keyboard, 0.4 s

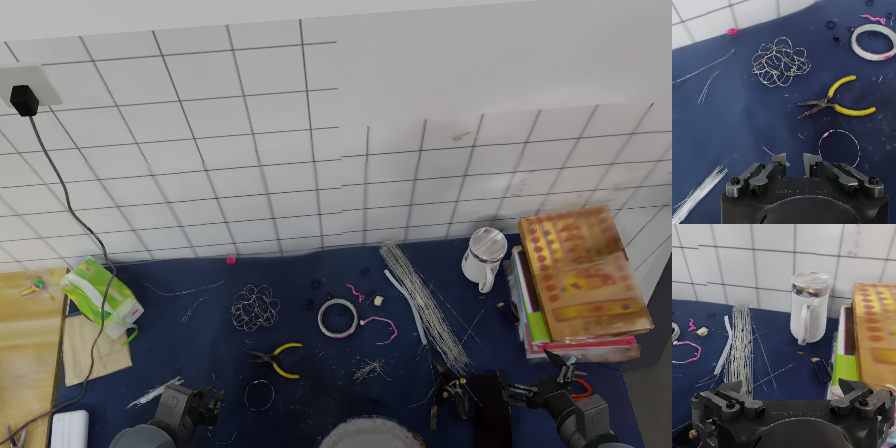R 334 1160 326, -27 56 78, 94 0 33, 103. L -269 1201 273, 16 84 53, 93 5 -35, 20. Camera 1287, -2 88 48, 100 2 0

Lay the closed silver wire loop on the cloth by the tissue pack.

L> d38 f23 s4 k13 e6 j5 x1
